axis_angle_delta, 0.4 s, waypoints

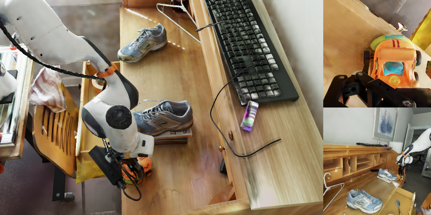R 521 -420 180, 0 0 -100, -54 84 0, 88. Camera 582 -834 1171, 7 55 -83, 99 -12 0

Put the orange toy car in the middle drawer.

position: -0.1 0.0 0.1; rotation: -0.38 -0.44 -0.81 0.2; gripper: 3.4
